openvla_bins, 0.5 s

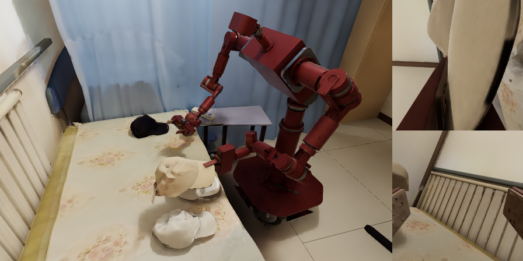R -128 -19 1317, -49 10 -86, -68 -66 31, 74. L 47 162 1069, -84 24 -48, -7 84 54, 6. Camera 988, 0 -83 -56

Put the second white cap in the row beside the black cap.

147 194 89 165 151 82 255 128 128 128 128 128 128 0
